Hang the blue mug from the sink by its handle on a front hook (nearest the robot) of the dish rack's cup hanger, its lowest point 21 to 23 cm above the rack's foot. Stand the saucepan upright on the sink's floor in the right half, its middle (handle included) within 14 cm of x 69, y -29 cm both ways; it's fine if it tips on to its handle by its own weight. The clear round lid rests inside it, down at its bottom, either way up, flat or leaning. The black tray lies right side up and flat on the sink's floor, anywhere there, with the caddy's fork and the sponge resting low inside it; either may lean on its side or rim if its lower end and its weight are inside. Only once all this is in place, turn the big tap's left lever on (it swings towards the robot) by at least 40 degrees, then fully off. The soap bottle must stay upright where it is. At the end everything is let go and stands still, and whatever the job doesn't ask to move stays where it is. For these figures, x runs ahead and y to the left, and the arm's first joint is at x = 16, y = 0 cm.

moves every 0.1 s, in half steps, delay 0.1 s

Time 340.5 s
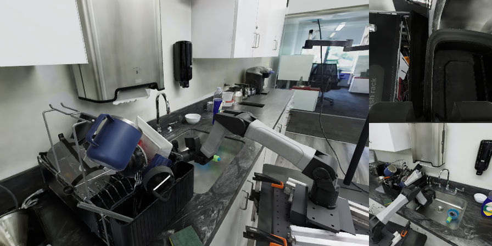C520 R471616405406508468506600507011

R502510498
R512498505510500491490
R521488513519500485490
R539474526539498480490
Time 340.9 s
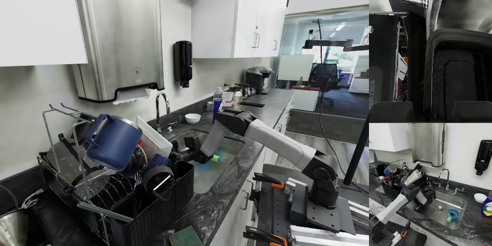C520 R471616405406512468511599505011

R550464541559496481490
R559474559581492486490
R558486581602488495490
R559502599618482500490
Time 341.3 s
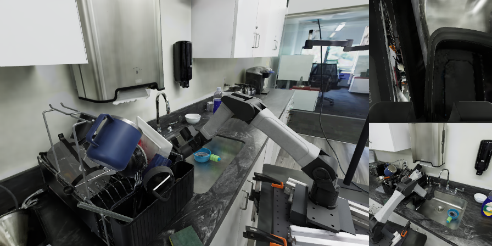C520 R480612399416534458533594511011

R558512617626476499490
R559518627630470497490
R563522631632466493490
R567526629630464491490
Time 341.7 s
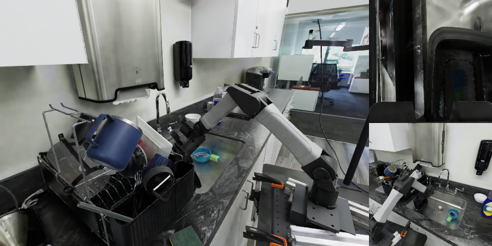C520 R490616401426555461533580549011

R572528620625462485490
R582542608617458484490
R587556602611454484490
R587564600608450488490
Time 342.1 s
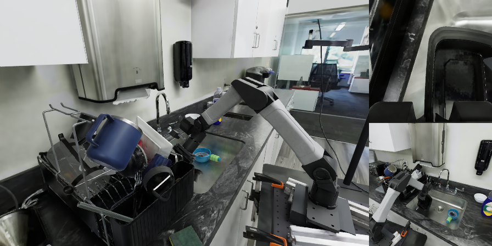C520 R496622406434571475519548586011

R585564598602446493490
R577556596596446495490
R569548595588448495490
R559540591574458496490
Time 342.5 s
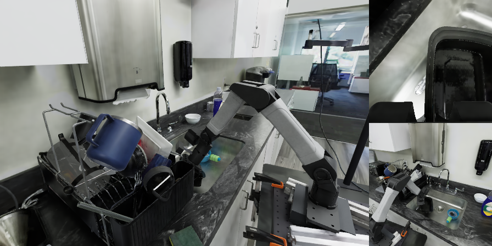C520 R504636410438577485492513599011

R553540585564468495490
R548546582550478493490
R554560573539486488490
R557562565531492486490
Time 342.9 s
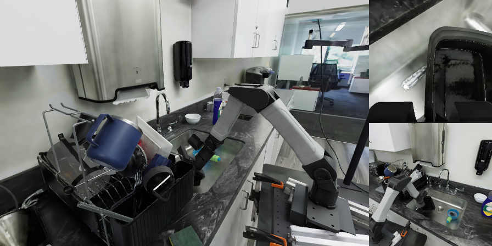C520 R504641414436576490475492596011

R557554565527496487490
R552534567525500489490
R546520570525502489490
R544512570526504491490
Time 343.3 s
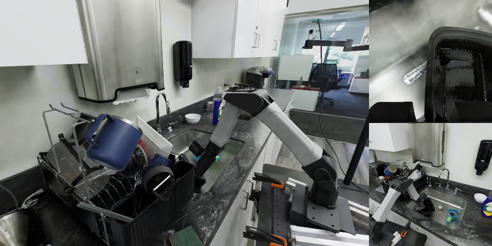C520 R506647413437577488470490595011

R542510570526504491490
R544510570524506491490
R546512568523506489490
R541510560521506489490
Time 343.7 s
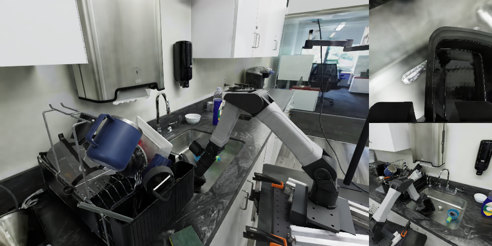C520 R506647415437577490469488594011

R534510546518504491490
R521508527512500493490
R511504511506498496490
R504502504
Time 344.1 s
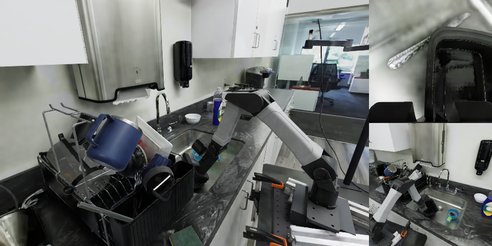C520 R511648421440580497471482594011

hold
hold
hold
R500498498498502500525
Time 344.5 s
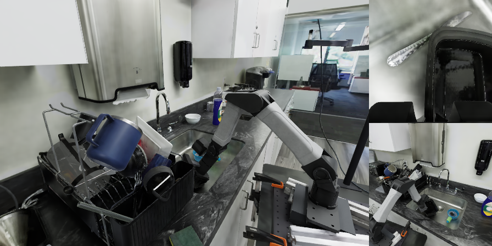C520 R511648422441580497470481593011

R498498500498502500525
R498498498500502500522
hold
R496498500
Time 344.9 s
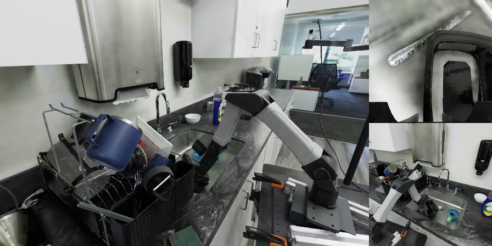C520 R511649422441581497470481593036

R496498500
R496498500
R496498500
R496498500
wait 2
